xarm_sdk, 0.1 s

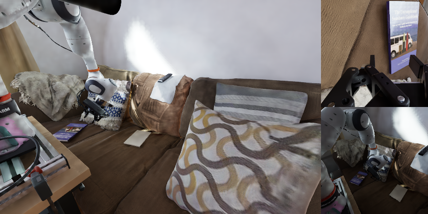R 375 269 128, -40 48 -78, -31 73 61, 61. Camera 26 -636 585, 73 55 -40, 60 -80 -1
arm.set_servo_cartesian([375.2, 269.2, 128.4, 142.2, -8.0, -150.7])
arm.set_gripper_position(592)

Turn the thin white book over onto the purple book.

arm.set_servo_cartesian([397.5, 243.2, 137.5, 152.1, -10.4, -152.3])
arm.set_gripper_position(591)
